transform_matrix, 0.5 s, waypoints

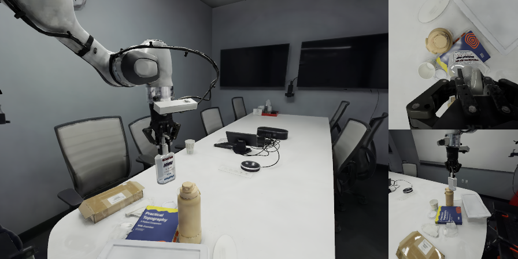R 568 -105 397, 1 -2 -100, -95 32 -1, 27. Camera 111 -532 638, 81 53 -26, 55 -84 -1
matrix: -0.316 -0.949 0.009 0.568 -0.949 0.316 -0.015 -0.105 0.012 -0.013 -1.000 0.397; gripper: 0.027

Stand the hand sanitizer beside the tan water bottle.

matrix: -0.060 -0.998 0.001 0.585 -0.998 0.060 0.004 -0.254 -0.004 -0.001 -1.000 0.380; gripper: 0.000
